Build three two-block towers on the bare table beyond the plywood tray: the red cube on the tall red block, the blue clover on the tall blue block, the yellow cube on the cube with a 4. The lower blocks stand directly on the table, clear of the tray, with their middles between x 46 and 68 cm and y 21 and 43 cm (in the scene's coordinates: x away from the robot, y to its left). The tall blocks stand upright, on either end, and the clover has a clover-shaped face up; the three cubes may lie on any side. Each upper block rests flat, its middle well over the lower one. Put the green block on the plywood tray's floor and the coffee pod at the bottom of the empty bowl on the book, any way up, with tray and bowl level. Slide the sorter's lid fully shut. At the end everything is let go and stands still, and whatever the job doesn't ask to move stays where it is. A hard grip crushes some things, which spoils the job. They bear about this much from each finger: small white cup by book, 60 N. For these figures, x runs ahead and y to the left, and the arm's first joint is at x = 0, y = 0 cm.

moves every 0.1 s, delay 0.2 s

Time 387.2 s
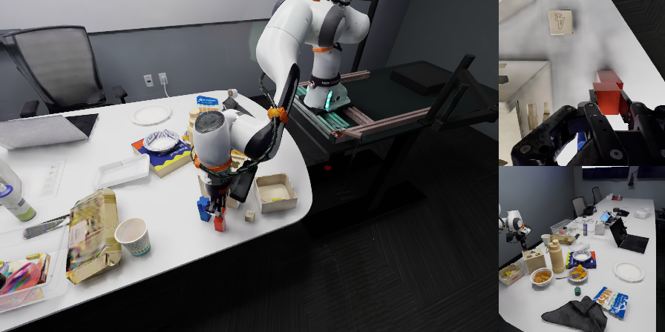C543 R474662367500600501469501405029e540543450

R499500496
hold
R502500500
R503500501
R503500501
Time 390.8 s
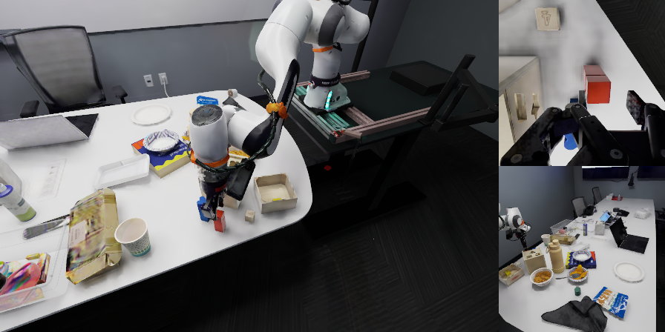C543 R472656363499600498468497405051e541541451

R567479536499535498500
R578488543499538498500
R583494548499540498500
R584499551499541498500
R582503551499541498500
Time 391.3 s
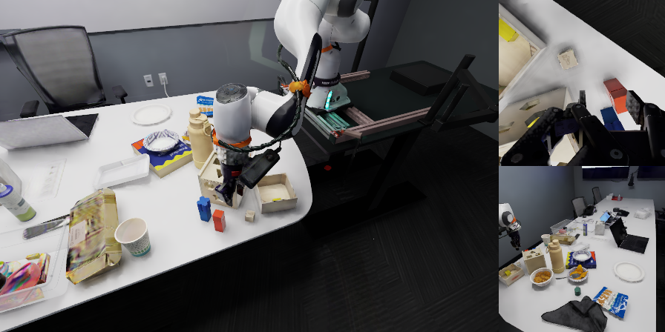C543 R489647369499600497437497422050e551523453

R573514546498539498500
R563524541498537498500
R546530533498532499500
R532533526498527500500
R519526517499521500500
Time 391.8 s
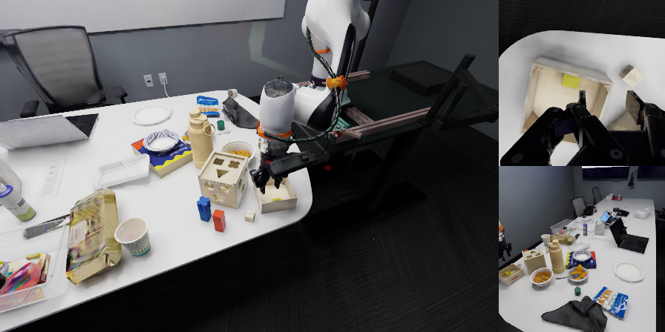C543 R516652382500600496408499460050e565510456

R511522510499515500500
R506514503499510500500
R503510500499506501500
R503507499499503501500
R503505498
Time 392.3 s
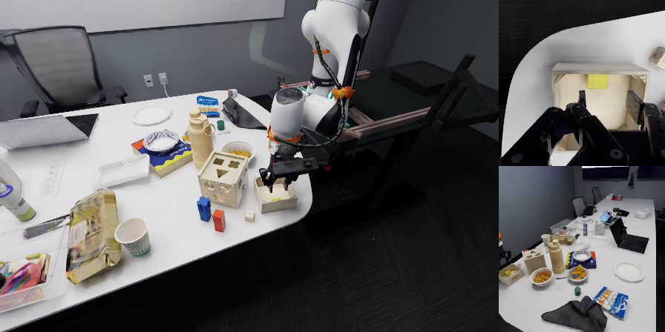C543 R522659388500600496402499481050e568510455

R503505499
R502505499
R502505499
R502504499
R502503499
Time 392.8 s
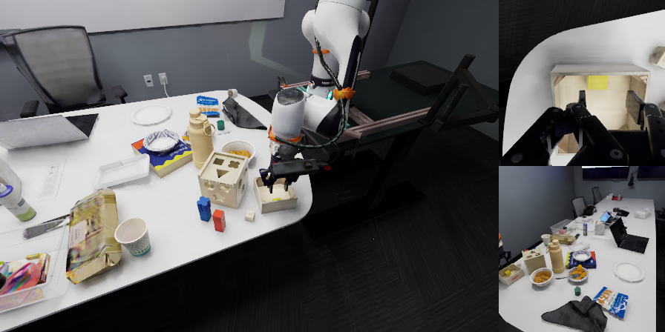C543 R522660388499600495402498482050e568511455

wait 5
R500502500
R500505500
R499506500
R499509500
R498510500501500499500
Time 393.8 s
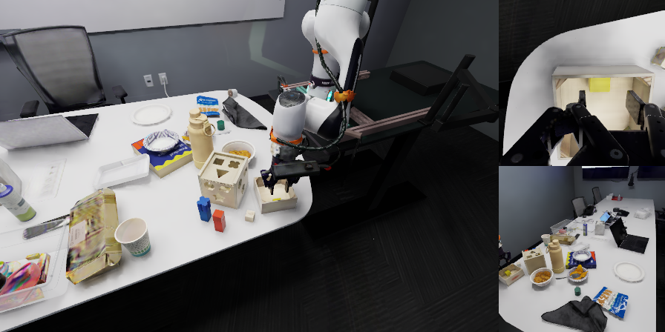C543 R523662387499600495401498483050e569512454

R498510500
R497510498
R497511496
R496510495
R496511495501499500500
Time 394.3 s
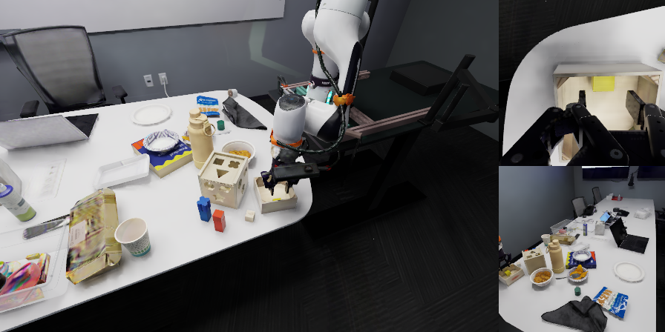C543 R524664389499600496401499484050e568513453

R496511495
R496511495
R497511495
R497512495501499499500
R497511495
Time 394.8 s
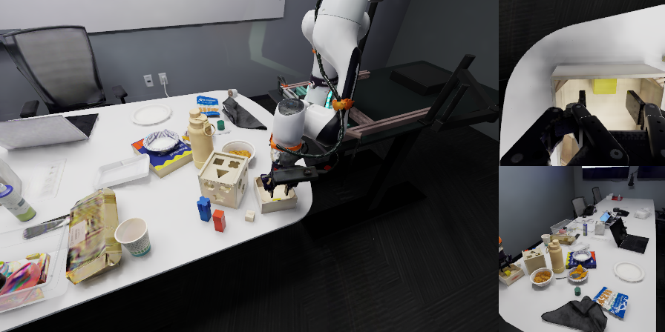C543 R524667389499600497401499483050e568515451

R496511495
R496511495
R496510495
R497511495501499499500
R497511495
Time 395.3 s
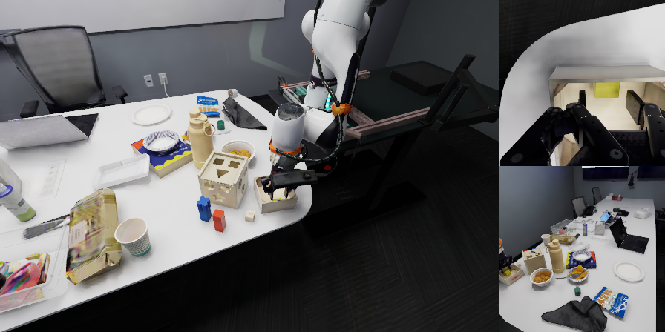C543 R524671389500600498401499483050e567518450

R497511495
R497511495
R497512496501500499500
R497511495
R497510495
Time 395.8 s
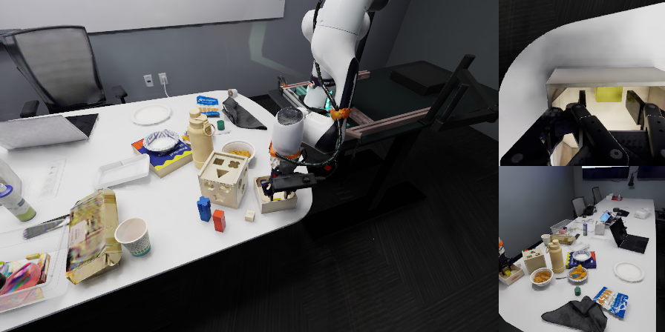C543 R524674389500600499401499483050e567520448

R497510495
R497507495
R497505495
R497504495
R497503495
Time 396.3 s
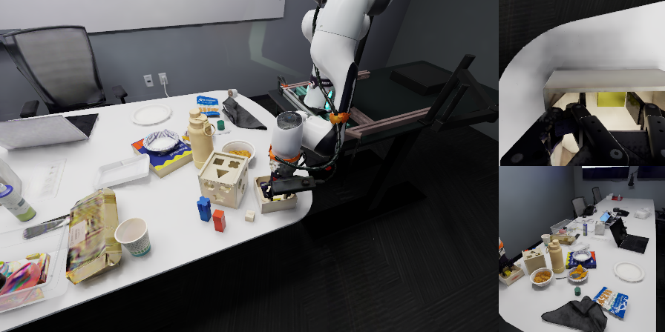C543 R524676389500600500401500483050e567522447

R497502496
R497502497
R498502498
hold
hold
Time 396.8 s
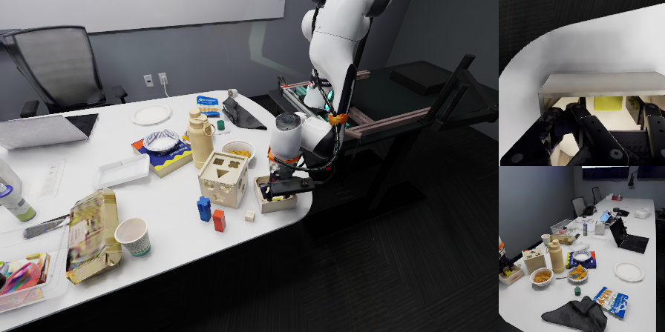C543 R523677388500600499401500484050e566523447

hold
R501499501
R501499501
R501499502
R501499502
R500498501
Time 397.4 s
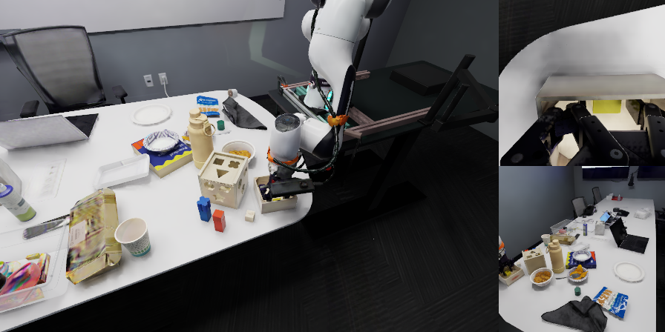C543 R523677387500600499401500484050e566523447

hold
hold
hold
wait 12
R501501502501499500460
R501501502501499500460
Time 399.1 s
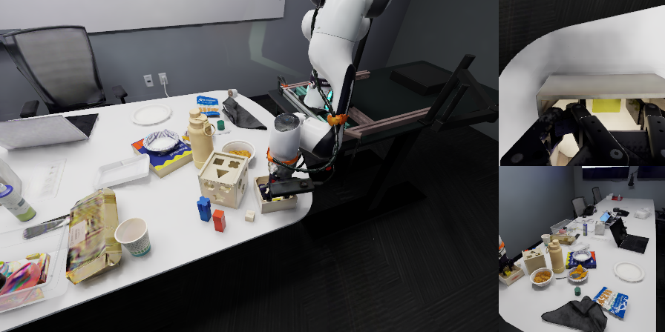C543 R523677387501600499401501483050e566523447

R500500501501500501460
R500500500500500501463
R500500500500500501470
R501501500500500501470
R500501501500500501470
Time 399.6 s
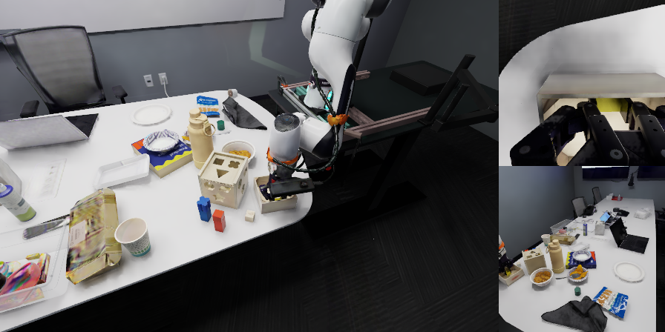C543 R523677388501600500402501483030e566523447

hold
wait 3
R499495505
R498490510
R498478510498501500490
R499467507497502500490
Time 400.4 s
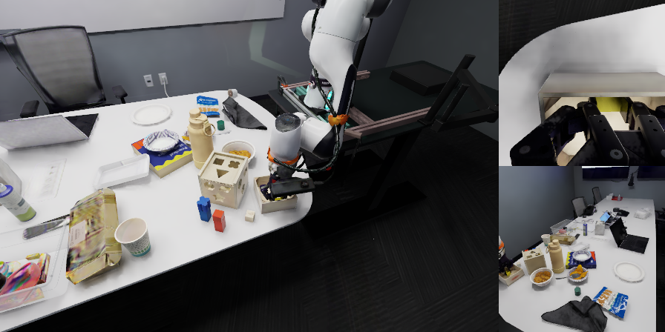C543 R523677388500600500402500482030e566522447

R500458504495502500490
R502453502494502499490
R500453500495496499490
R498455498496491499490
R490462494498480500490
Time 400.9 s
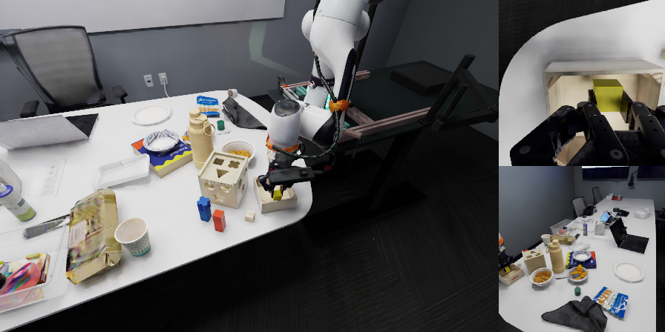C543 R522666390500600497401500484030e567515452

R484468491500471499490
R477477487501465499490
R472483482501463499490
R469490476501462499490
R468495473501461499490
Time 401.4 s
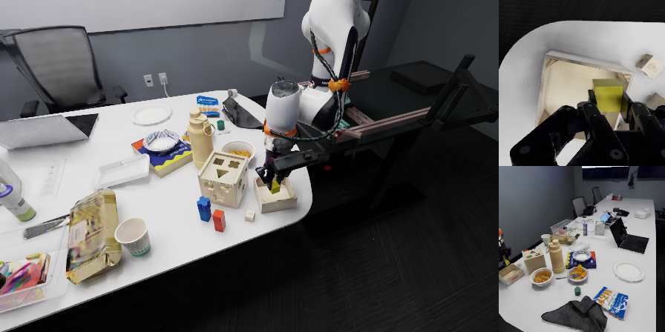C543 R517654387499600495409497458030e565508458

R467502471501461499490
R466508470502461499490
R467518471502464499490
R468526472502468499490
R474534476501478498490
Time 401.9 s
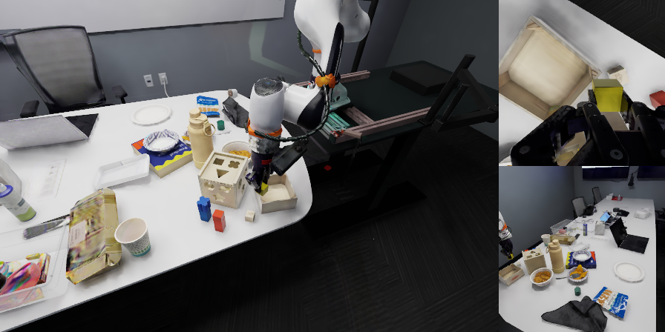C543 R506650381499600497439497421030e558511458

R479540481500487498490
R486536485500493498490
R490530487500496498490
R493519487499497498490
R495511488498498498490
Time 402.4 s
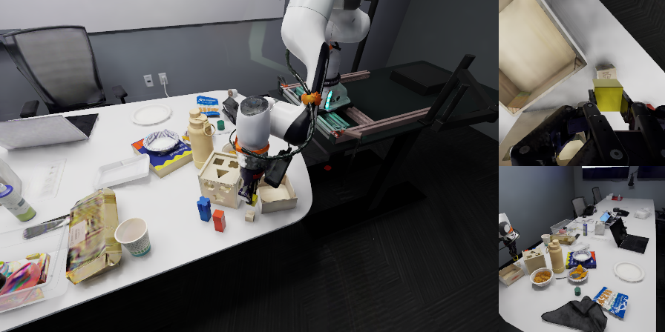C543 R498660377500600499457499410030e552521453

R495506489498498498490
R496503490498498498490
R496503491498498498490
R497504491498498498490
R497504493
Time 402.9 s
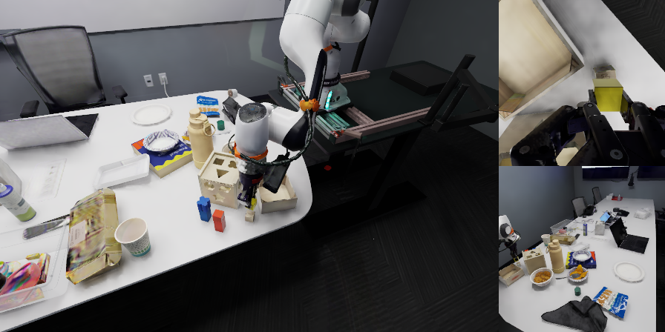C543 R498663376500600499458499409030e551524452

R498504495
R499503497
R501501499
R502500500
R503499501
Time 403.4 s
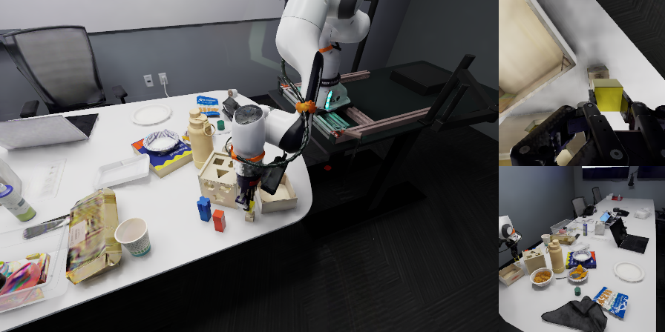C543 R496664374501600498459498409030e549526452

R502498501
R501498501
R501498501
R501498501
R501498501
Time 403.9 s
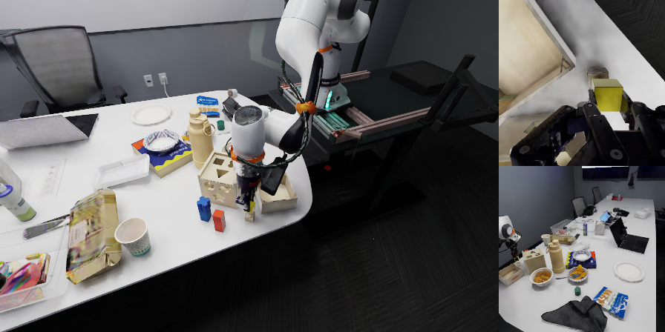C543 R497664374501600498459498409030e549526452

R501498501
R501498501
R501498501
R500498501
R500498501
R500499502
R500499502
R500499502
hold
R500503502501500501490
R500506503
R500509503
R500512502502500501490
R500511502
R499513500
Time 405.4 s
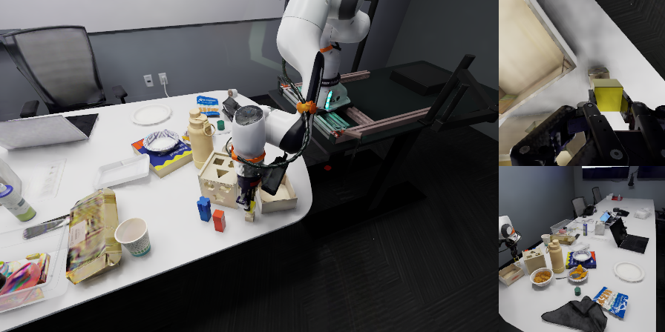C543 R497664374501600498459499409030e550526452

R498515499
R497514499
R496515498
R496516497500500501490
R496514495
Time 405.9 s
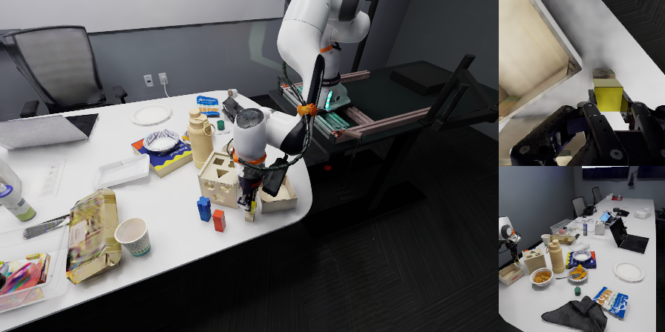C543 R498666376502600500460501409030e550527451

R495514494
R495514493
R495512493
R494511493
R494510492
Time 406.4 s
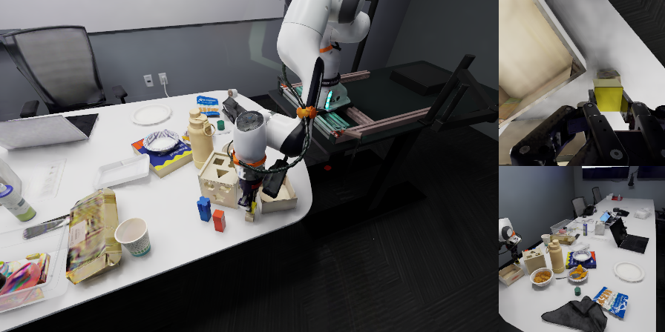C543 R498668377502600501460502409030e550528451

R494509492
R494509492
R494509492
R495509493
R496507495
R497504497
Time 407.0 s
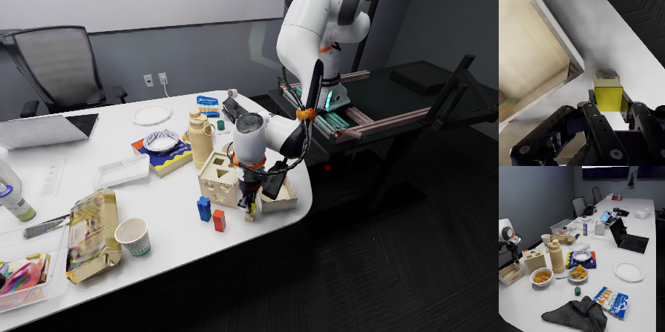C543 R498669376502600501460502408030e549529450

R498501498
hold
hold
hold
hold
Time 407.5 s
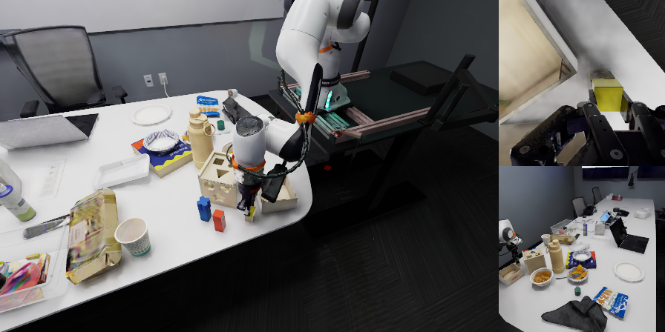C543 R497671374501600500460500408030e549531449

hold
hold
hold
hold
R501500501501500499522
R501500501501500499522
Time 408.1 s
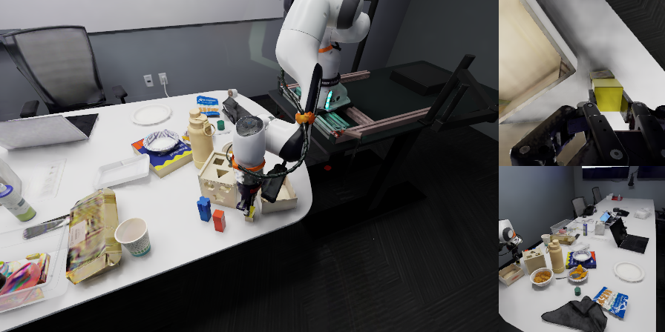C543 R497671374500600500460500409030e549531449

R501500501501500499522
R501499501501500499514
R501499500500500499505
hold
hold
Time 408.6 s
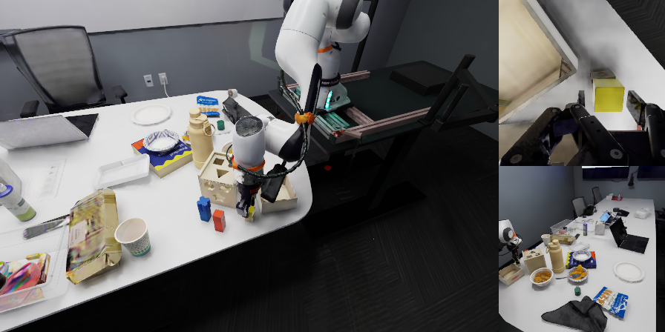C543 R497671375501600500459500409052e549531450

hold
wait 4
R501491501
R501482500499500500500
R501470502498500501512
R501460504498500501512
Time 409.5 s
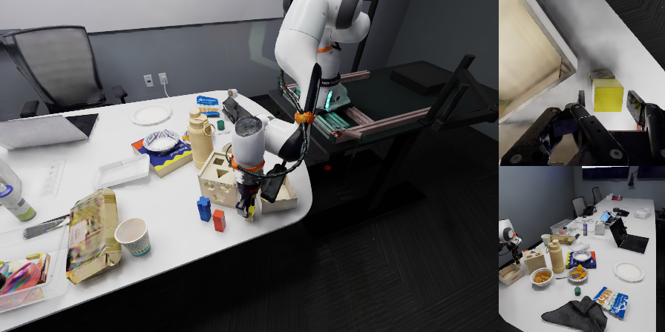C543 R497671374501600500459500409052e549531450

R502450518499498500510
R502444532500495500500
R501434549501492500500
R501426561501489501500
R502427575502488501500
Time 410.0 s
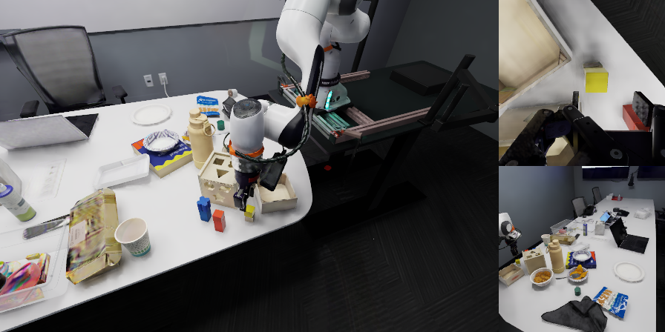C543 R495657374500600497461497408064e550522455

R504431585502487500500
R505448596502487500500
R505463602501487500500
R505480606501487501500
R504490606500487501500
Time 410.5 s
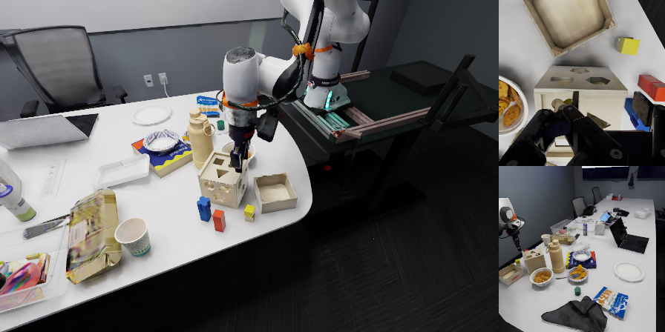C543 R491634397500600499474499404064e553501471

R503495603499486502500
R503496601498486502500
R502496599498486503500
R502495597498486503500
R502495596498487503500
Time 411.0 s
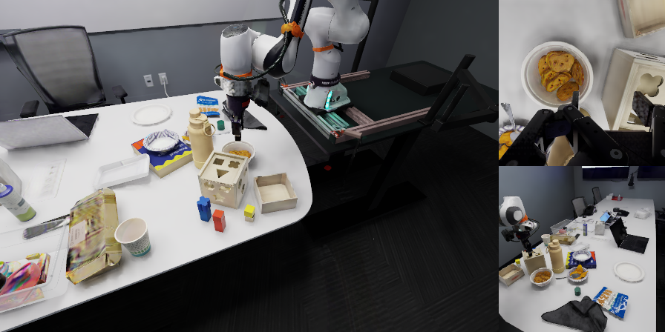C543 R489632434502600502488502401064e557489489

R502495595498487503500
R502495594498486503500
R501495592497486503500
R501495591497486503500
R501496589497486504500
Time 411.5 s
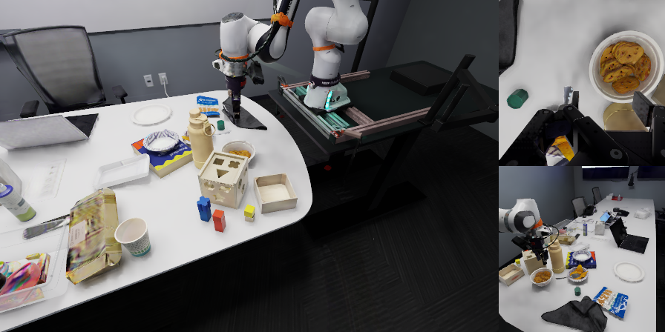C543 R486631470502600503503503400064e561484504

R501497588498486504500
R500497587498486504500
R500498586498486504500
R498498585498486504500
R497499585499486504500
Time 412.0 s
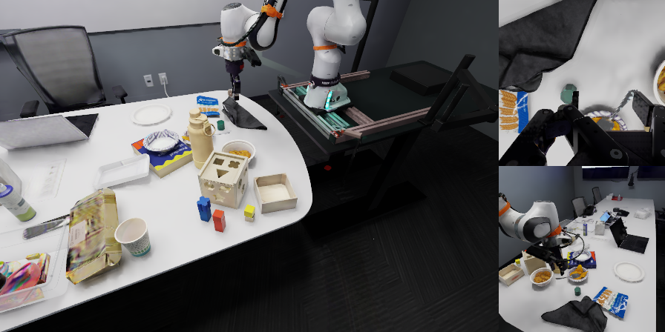C543 R484630506501600503519503402064e564482515

R496499584499486504500
R494500584499487504500
R491500585499487504500
R488502588501487503500
R487504590502487502500
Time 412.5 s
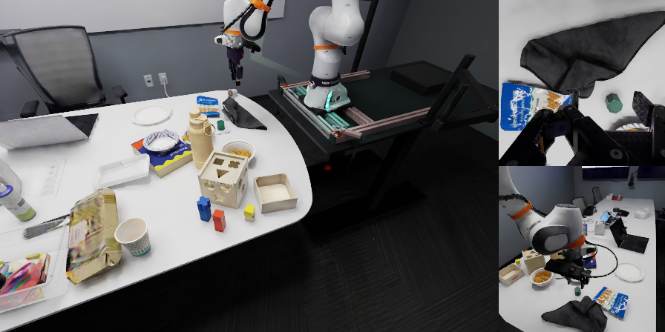C543 R484629539499600501534501406064e564482522

R488506592503487501500
R488507592503487500500
R489515590503487500500
R489524587502487499500
R490544575502487499500
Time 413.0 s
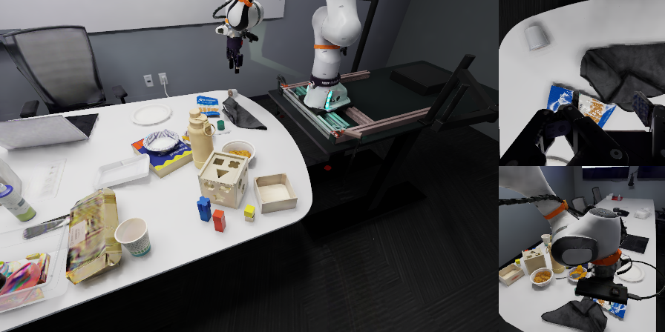C543 R481628572495600501547503412064e555485524

R490562564502487499500
R491573549502488499500
R492576540503489499500
R492567533504491500500
R493556530504493501500
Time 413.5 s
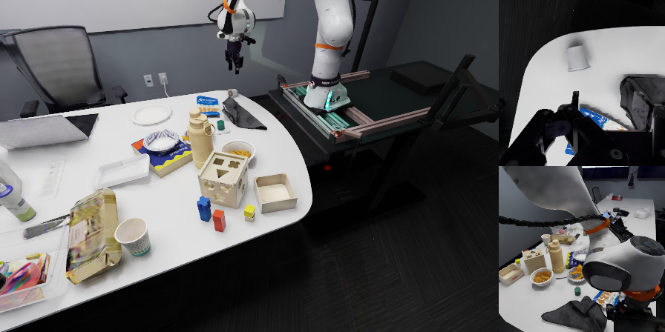C543 R479643595495600499560502420064e537497532

R493540525504495501500
R494527522504496502500
R495515517504498502500
R496507514504499503500
R497502511505500502500
